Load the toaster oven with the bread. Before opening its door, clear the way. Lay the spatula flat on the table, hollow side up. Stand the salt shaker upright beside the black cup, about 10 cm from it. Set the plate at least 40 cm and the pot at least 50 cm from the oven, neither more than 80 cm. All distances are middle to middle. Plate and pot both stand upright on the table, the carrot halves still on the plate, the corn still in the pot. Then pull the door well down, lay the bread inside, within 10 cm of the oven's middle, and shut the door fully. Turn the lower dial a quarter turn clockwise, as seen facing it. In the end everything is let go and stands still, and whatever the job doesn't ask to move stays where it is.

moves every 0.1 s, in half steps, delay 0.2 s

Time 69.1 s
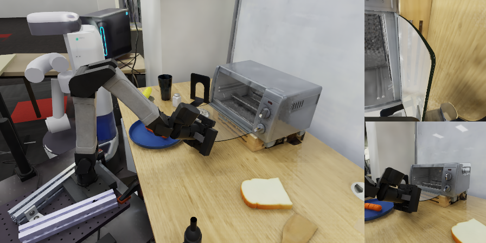C531 R517624445568543559468590471074

R501494504
R501494504
R501494504
R501494502
R501494502
R501494502
R501494502
R501494502
R501494502
R503494501
R488486490
R474476476
R458468458
R445460444
R450464412
R463480386494506507500
R485496358490510512500
R497504347489510515500
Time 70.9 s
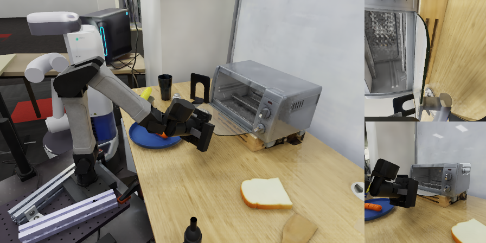C531 R513613439568536564474593475074

R517518354487518522491
R529534363490526530491
R556570382492542541481
R578600391494556552486
R594616394496570557475
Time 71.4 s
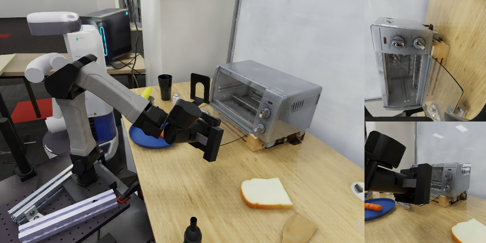C531 R521602412577533555478594475059

R606616385494582558492
R610610379493588556475
R611610375492592557492
R591610386493586554483
R570614398493580554500
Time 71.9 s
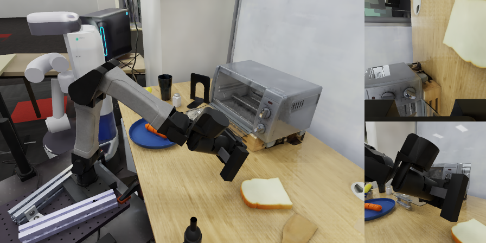C531 R545608396585544529458590486016

R536614414494566552489
R514612424495554549500
R487606438494540545500
R473600450494530541500
R465594460493524537500
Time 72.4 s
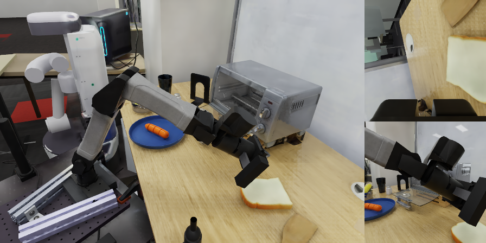C531 R564611386585553503447585503000

R465592464492520535500
R466590466494518534500
R465588469494516534500
R466584472493514533500
R470570477495512527500
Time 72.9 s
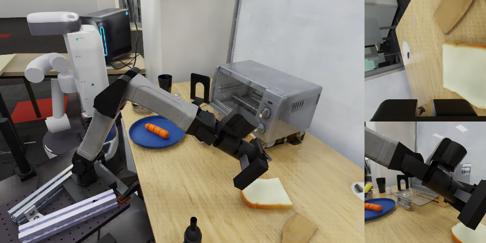C531 R564614383583556498444583506000

R474550482495508521500
R481532488497504514500
R487520494498502507500
R491512499
R494508502
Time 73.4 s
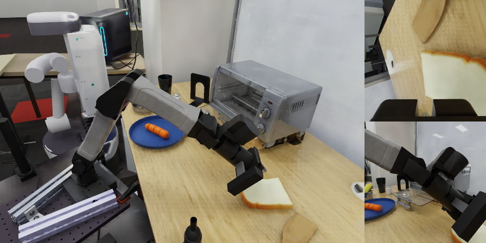C531 R561622381575566492435575508000

hold
R503494501
R503492501
R503492501
R503492501
R503492501
R503492501
R503492501
R503492501
R504492499
R504492499
R504492499
R502498478
R501504457
R500516444
R500530438
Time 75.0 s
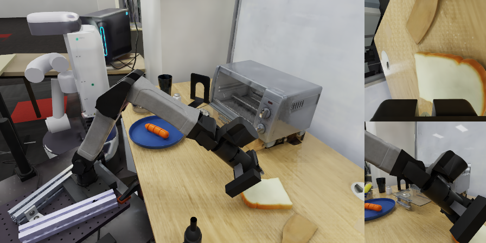C531 R559624380574567491433574507000

R501546459
R503560484
R501562504503494503500
R504556509503494503500
R505536509503494501500
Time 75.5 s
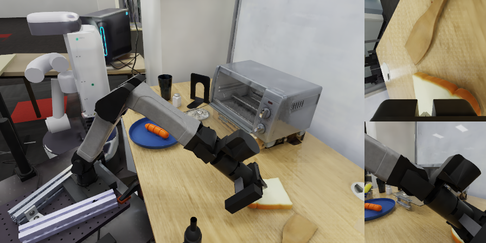C531 R559628370574566489434575508000

R507522508504494499500
R505514509
R503514507
R481518501
R459520492
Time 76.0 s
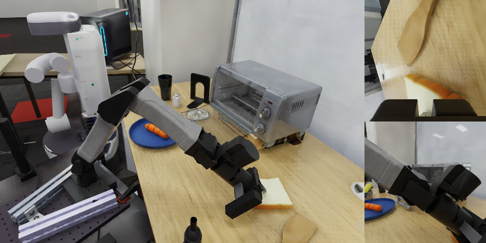C531 R559632370574566489434575507000

R426516479
R396506469
R376506460499502509500
R372510457500502511500
R374510462499500509500
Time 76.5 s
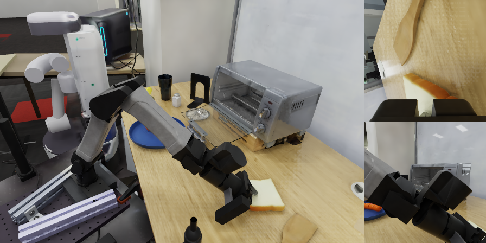C531 R550633368577563492437577507000

R375510464499498509500
R374510467499496509500
R375510468500496511500
R375510470500496511500
R374510473499496509500
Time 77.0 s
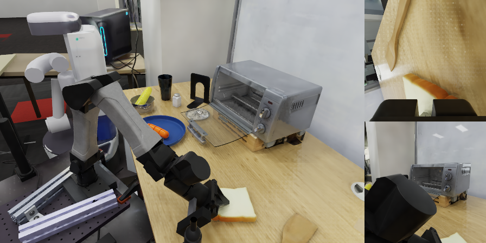C531 R528633359577564490437577508000

R373510476502496510500
R372510478502496510500
R374510479502494510500
R375510486504494511500
R386510492506492511500
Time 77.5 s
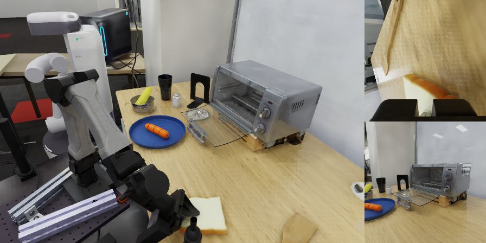C531 R506633350577563488437577507000

R396510501506492511500
R419510512508492510500
R434510517508492510500
R455510522508494510500
R468508523507496508500
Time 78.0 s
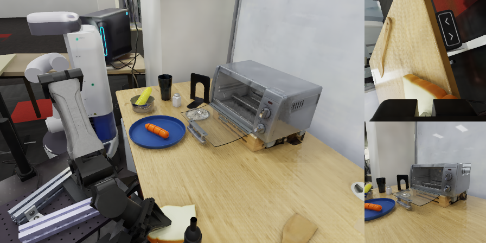C531 R488633343576564487437577506000

R477506524507498508500
R480504520507498508500
R482504520509500507500
R482502520509500507500
R485502516508500505500
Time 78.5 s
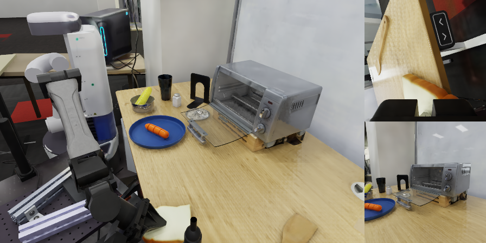C531 R486634344576564489436576504000

R488504513506500504500
R493504509
R496504506
hold
hold
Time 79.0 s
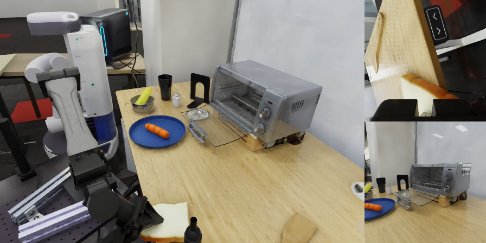C531 R484634346574566491434575506000

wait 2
R500478500
R500456500
R495432498499500498500
R494412489495500493500
R467420476491498476500
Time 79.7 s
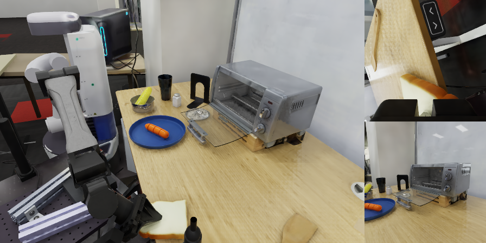C531 R482633348573568493432573508000

R441436475487496460500
R418458480488494451500
R409478498489488449500
R429492504488482451515
R446502504483480455515
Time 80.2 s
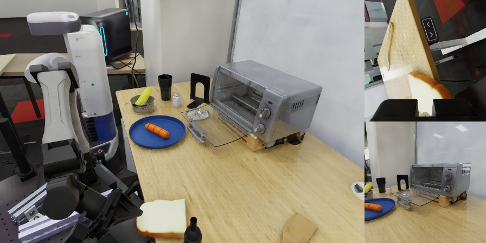C531 R468626345581558489443581512000

R476528505485482467540
R493546505490486478523
R506544498488488485528
R507538480481492490511
R506520470477496491508
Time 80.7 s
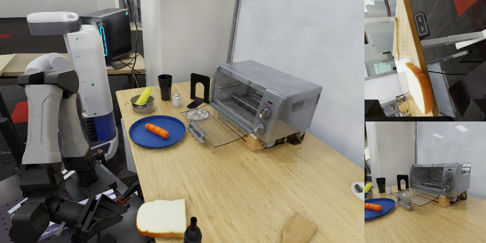C531 R458632349590542494459590512045

R506506470478498493500
R506498470478498493500
R506498472481498494500
R505498473483498496500
R505498474485498495500
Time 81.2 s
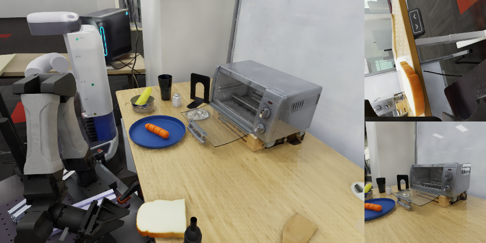C531 R458636349591540495460591509054

R504498477488498496500
R505496479488500496500
R504494481490500497500
R503494486493500498500
R501496491
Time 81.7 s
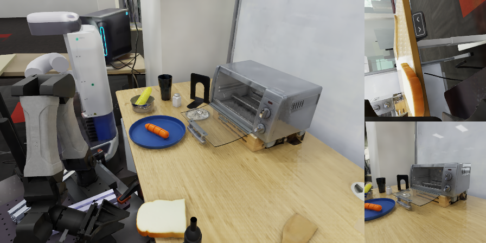C531 R459636347592538494462592504054

R502496493
R500498496
hold
hold
hold
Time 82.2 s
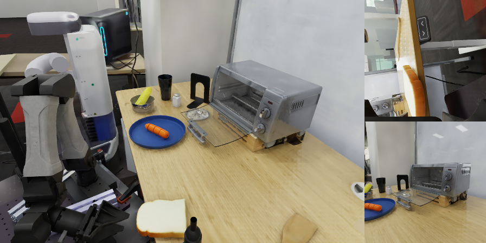C531 R459635345592538493462593501054

R517500504
R533502509
R544504509
R545508513
R541508506500506504500
R540508498498508505500
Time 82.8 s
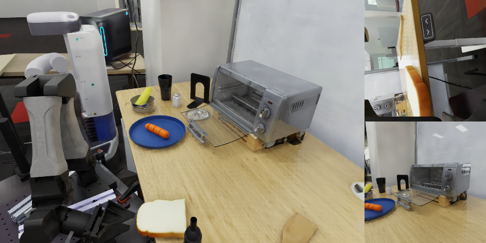C531 R464635346593536495464593502054

R535508495498508505500
R532508494498508505500
R518512497500508506500
R507516502501508508500
R500520504503508507500
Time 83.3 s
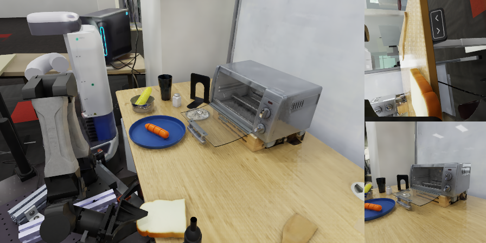C531 R472633346594534496466594500054

R496522506503506507500
R497522510503506507500
R495522510503506507500
R497520510503504507460
R498510505501502504460
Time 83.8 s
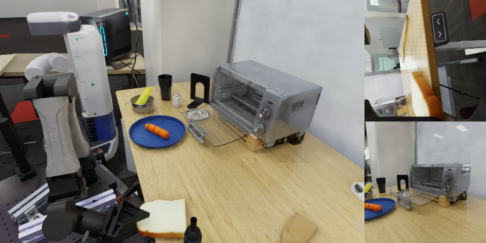C531 R473634345593535493465594501054

R500504500499500503468
R500502500500500500489
R500500500500500500495
R500500500500500500495
R499502503500500500495
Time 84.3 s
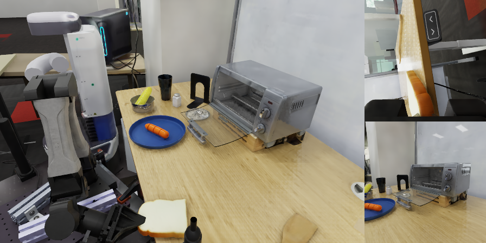C531 R472636346592537493463593503014

R501484502
R500466500
R501442502
R500420500
R501418497500500500504
R500426496
R500452500
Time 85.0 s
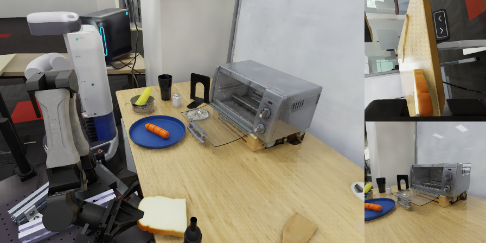C531 R472629346592537492463593501011

R499470503507498502500
R501478502
R502476499
R502476495
R502474495
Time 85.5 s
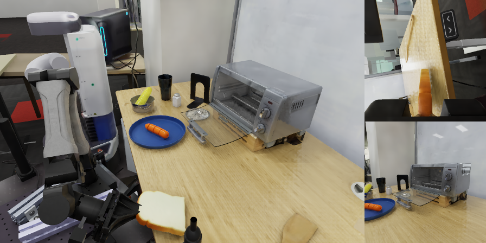C531 R472625347592539492462592504010

R502476495
R502484499
R501492502
R499496503
hold
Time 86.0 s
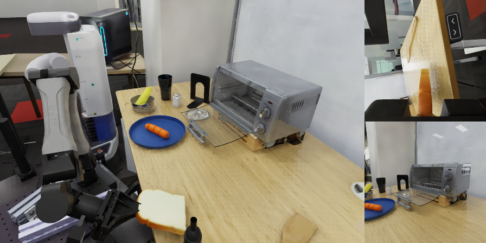C531 R472622346592538492462592503010

hold
hold
hold
hold
hold
